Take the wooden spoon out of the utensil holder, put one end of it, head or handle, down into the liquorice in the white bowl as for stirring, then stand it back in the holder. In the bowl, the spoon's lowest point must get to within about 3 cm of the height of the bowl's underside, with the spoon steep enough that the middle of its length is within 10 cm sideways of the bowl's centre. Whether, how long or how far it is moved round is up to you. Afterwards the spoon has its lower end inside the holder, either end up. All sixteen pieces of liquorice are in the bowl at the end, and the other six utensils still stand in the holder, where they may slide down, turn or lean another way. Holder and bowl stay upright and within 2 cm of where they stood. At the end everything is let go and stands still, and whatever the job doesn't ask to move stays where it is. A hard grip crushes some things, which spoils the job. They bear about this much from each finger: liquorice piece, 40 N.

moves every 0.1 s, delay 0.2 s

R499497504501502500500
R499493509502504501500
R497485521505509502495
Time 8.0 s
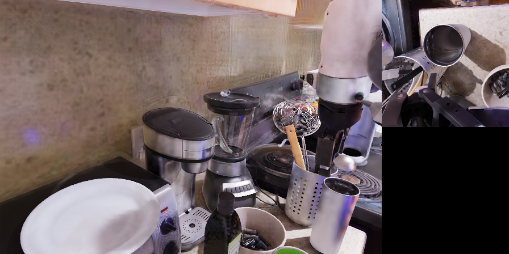C520 R581569375519597517435525428084e651473282

R495478533508514502495
R494474544510518503492
R493474549511520503500
R493481540509516502500
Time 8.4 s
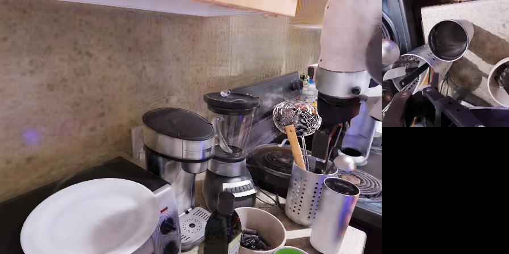C520 R580565380518596520427526437078e649472283

R491483542509516502500
R490484545510518502500
R492488537509514501500
R491489541509515501492
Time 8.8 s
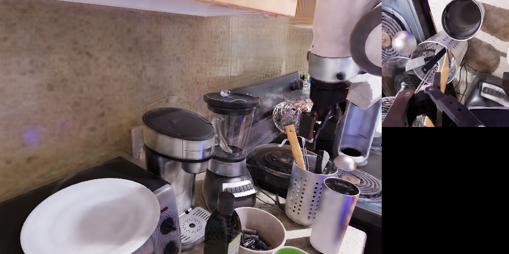C520 R579559391519595525417529452074e645471287

R491491544510517502492
R490492549511519503490
R491495549511519503500
R491497542509516502500
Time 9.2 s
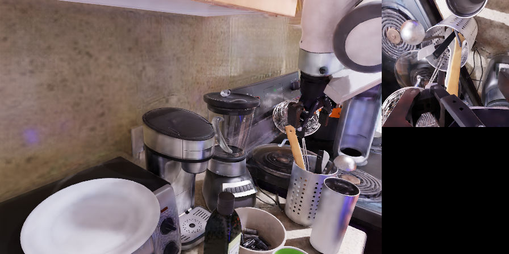C520 R578557401521593530410530469066e640471292

R492499537508514502500
R492499531507511502500
R493499527507510502500
R494498523506508501500
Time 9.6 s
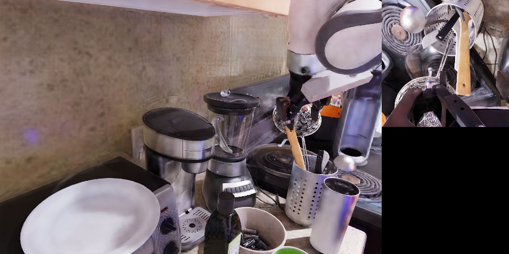C520 R576557411524591533406530485062e636471298

R495498520505507501500
R495497517504505501500
R496498517504505501495
R496498517504505501495
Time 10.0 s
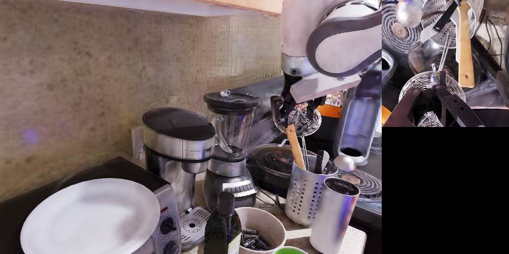C520 R576557415525590535405529493062e633471302

R496499517504505501500
R496498515504503500500
R496498512503502500500
R497497509
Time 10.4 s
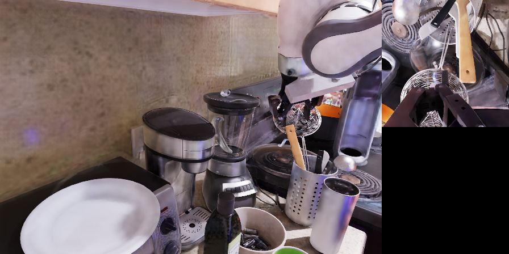C520 R575558418526590536404529497057e632471303

R497497508
R498496507
R498497507
R498497506
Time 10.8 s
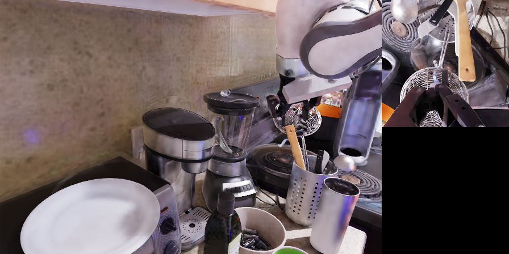C520 R575558419526589536404529498057e632471304

R499499504
R499500502
hold
hold
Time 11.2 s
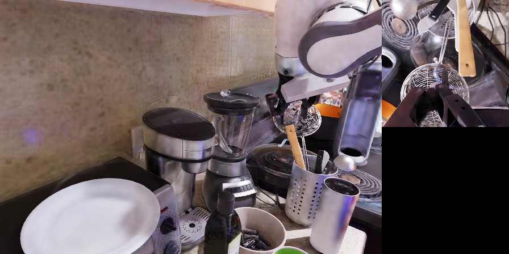C520 R574557420527589537404529499057e631471305

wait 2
R502505501
R503511503501498500500
R506519505
R508525506
R509526505500498501500
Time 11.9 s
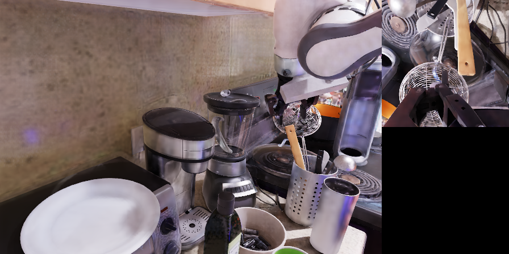C520 R574559422526588539404529498057e631472306

R507519503
R507515502
R507512501
R507511501
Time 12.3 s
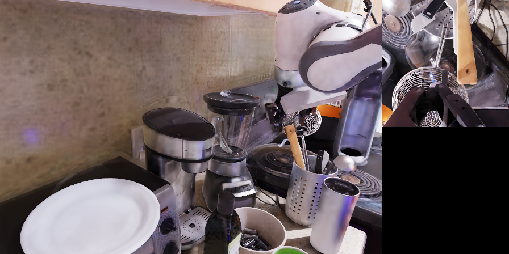C520 R576565424525589539404528497057e630472308

R507512501
R506511501
R506511501
R505511501
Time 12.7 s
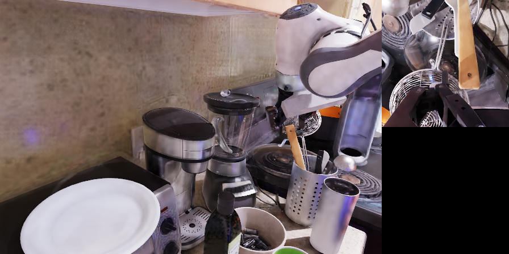C520 R577567425525589539404528496057e630472309

R505508500
R505506499
R504504498
R504503497
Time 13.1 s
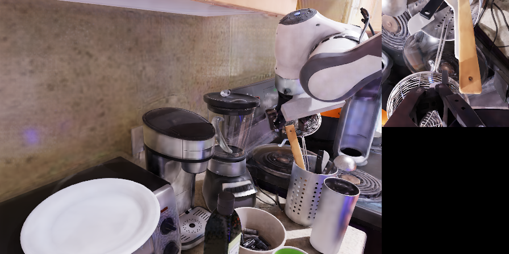C520 R577569426525589539404528496057e629472310

R504503497
R504503497
R504502497500500500460
R503501497500500500460
R501499497500500500460
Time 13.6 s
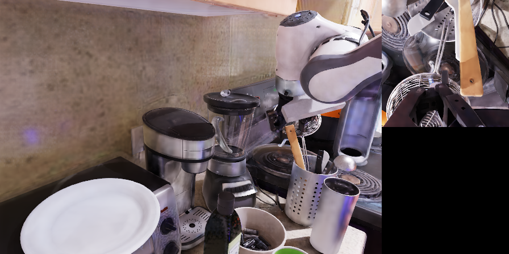C520 R578570426525589539404528496055e629472310

R500498497501500500460
R499497497501500500462
R500498498500500500471
R500498499500500500474
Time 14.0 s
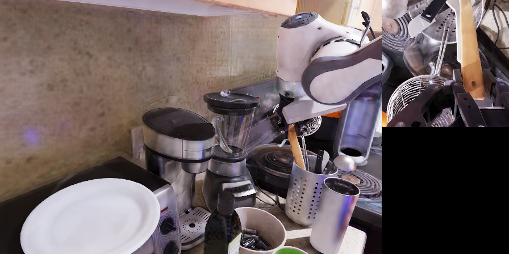C520 R578571426525589539404528497026e630472310

R501499500500500500474
R501500500500500500474
hold
hold
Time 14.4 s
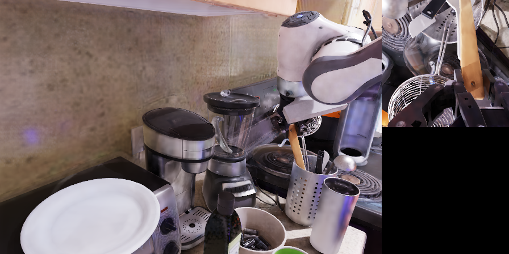C520 R578570425525588540404528497026e630472309

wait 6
R500496500
R501492499501500501490
R502482498502500502490
R503472497504500503490
R505461495505500505490
R506454493506500506490
R508447491507500508490
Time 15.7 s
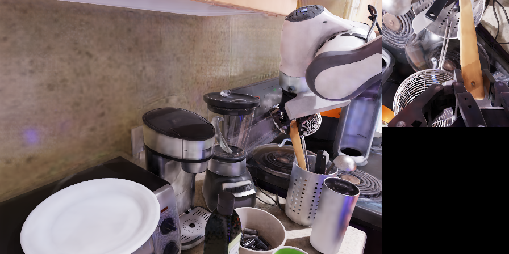C520 R579564426523587543404526498026e632472305

R508443489508499509490
R508438488508498509490
R508436487508498509490
R508434487508498509490
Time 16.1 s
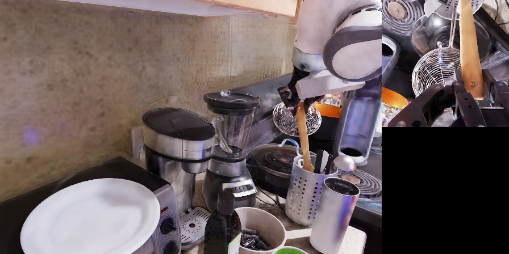C520 R581547425517584551402519502026e638471296

R508433487508498510490
R507434487508496509490
R506436487508495509490
R498441485505489507490
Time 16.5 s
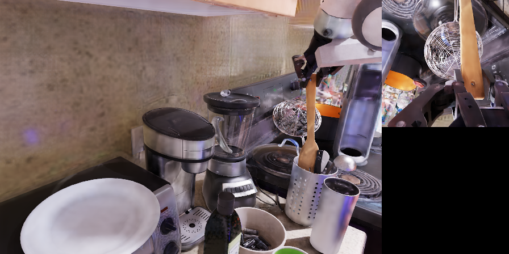C520 R584527422510580560401510503026e645472284

R490446484503484506490
R478457480501479504490
R469465477501477503490
R469475480500480502490
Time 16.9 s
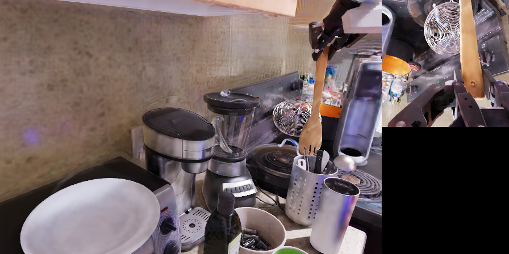C520 R584510417497576565400503493026e652474277

R465483478500481501490
R463488477500481501490
R460491475500480500490
R458497473500480501490
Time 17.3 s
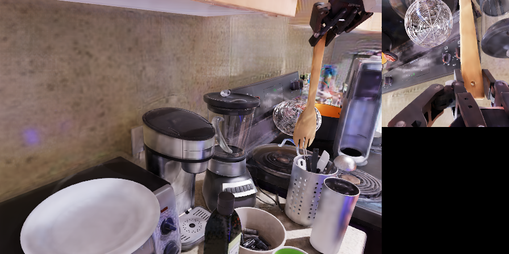C520 R575504410484576564403501475026e657476275

R458502471500481501490
R458506471500481501490
R470506479500486501490
R471510479500486501490
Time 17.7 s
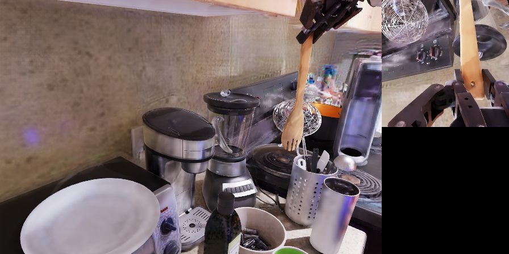C520 R563503401473575560409501458026e661476276

R471514479500485501490
R466518475500483501490
R473514481500487501490
R475519482500488501490
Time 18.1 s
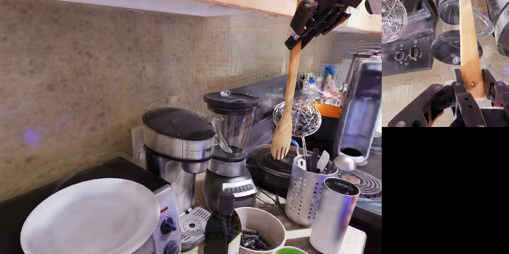C520 R555507395465575556415500447026e663477276

R475523482500488501490
R473530480500487501490
R479523485500489500490
R481527487500491500490
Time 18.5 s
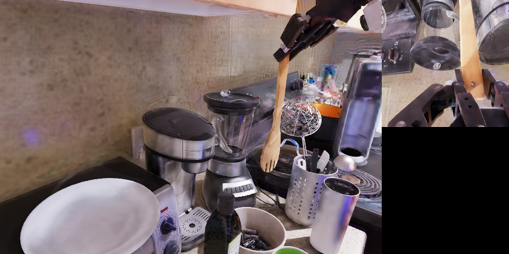C520 R548514389459574553421500439026e664477278

R482530490500493501490
R481536490500493501490
R484529493500495500490
R486529495500496500490
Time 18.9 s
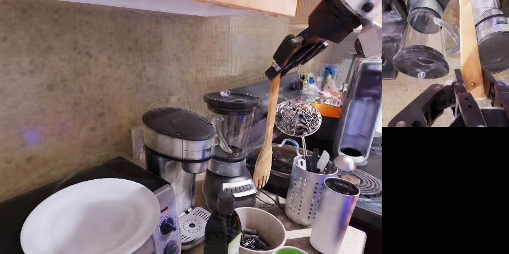C520 R543523385455574550425499434026e665477279

R488525498
R489525498
R489523499
R491519501
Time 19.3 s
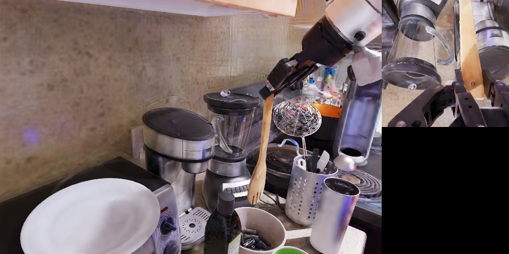C520 R541532383453574548427499431026e664476280

R492514502
R494511504
R494509505
R495509505
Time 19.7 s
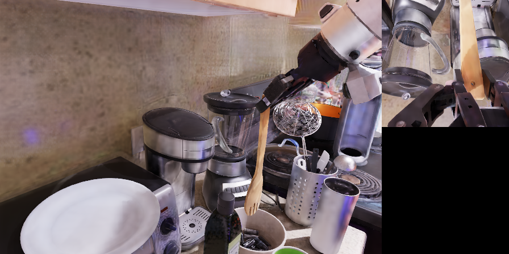C520 R540538381453574547428499430026e662475281

R495509505
R495509505
R495506506
R496503506
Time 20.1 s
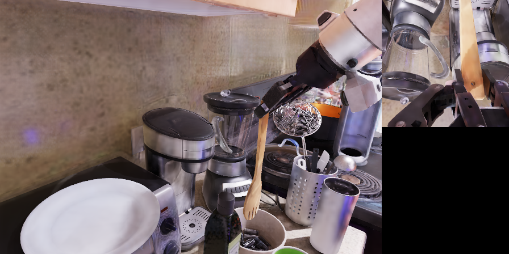C520 R539541381452574547428498430026e661475281

R496501506
R496500506
R496499506
R496499506
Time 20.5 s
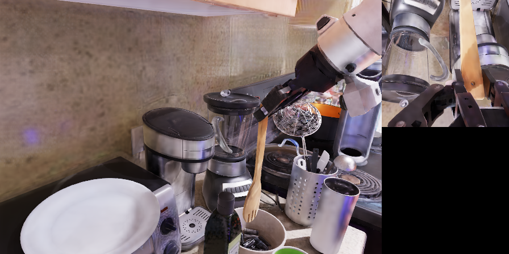C520 R539542381452574547428498430026e661475281

R496499506
R496499505
R497498504
R497498503
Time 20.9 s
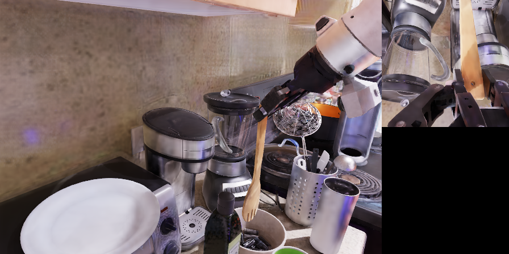C520 R539542382453574548428499431026e659475281

R498498502
hold
hold
hold
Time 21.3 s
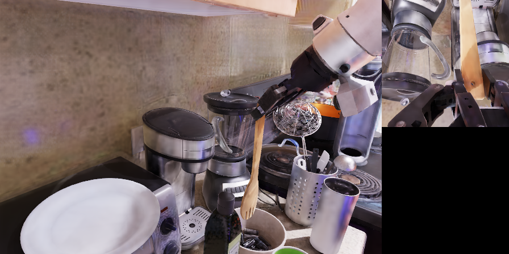C520 R538542383453574548428499431026e658474282

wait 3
R501500499
hold
hold
R501500499
R501509499
R501518499
R500530499501500500490
R499538500
R499538501
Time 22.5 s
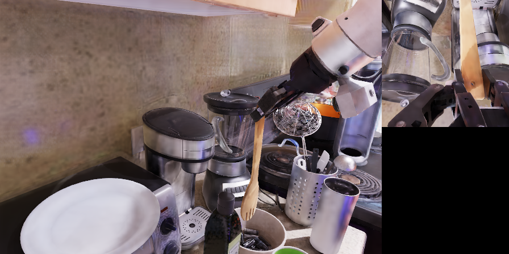C520 R538544383454574548428500431026e657474282

R499534501
R499527501
R499523500
R502516501
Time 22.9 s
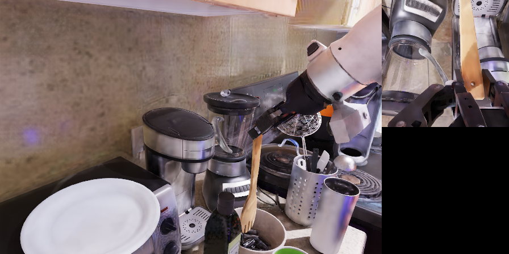C520 R538555383454574549428501431026e652473284

R506510503
R502505505
R497502506
R493501501
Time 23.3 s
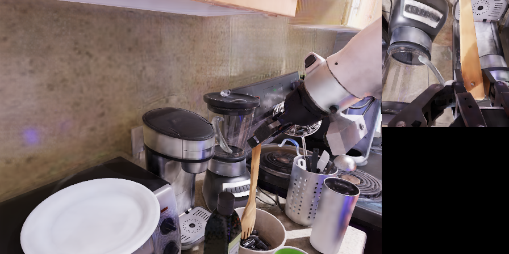C520 R539558383454574549427500431026e650472285

R491501496
R495500494
R500500493
R503499496
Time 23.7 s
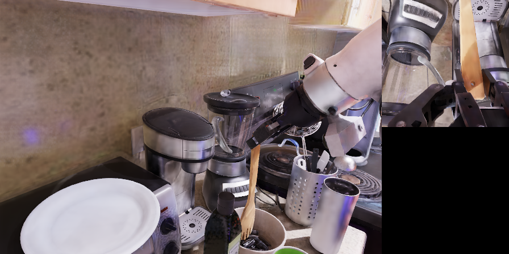C520 R537559382454574549428500431026e649472285

R506499499
R509499501
R510499502
R507499503
R502499502
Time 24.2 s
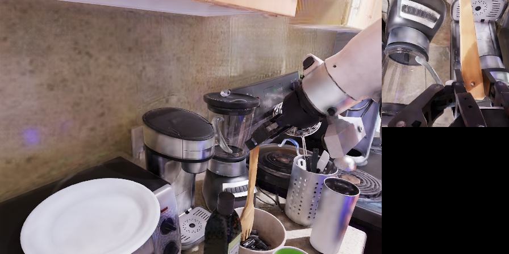C520 R537559382454574549427500431026e649472285

hold
hold
hold
hold
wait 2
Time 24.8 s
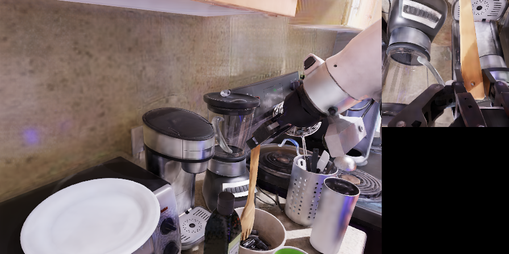C520 R538559383454574549427500431026e649472285

R502501500
R502501500
hold
hold
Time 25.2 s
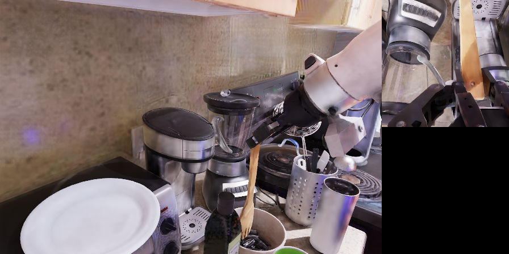C520 R538559383453574549427500431026e649472285

hold
hold
hold
R501496499
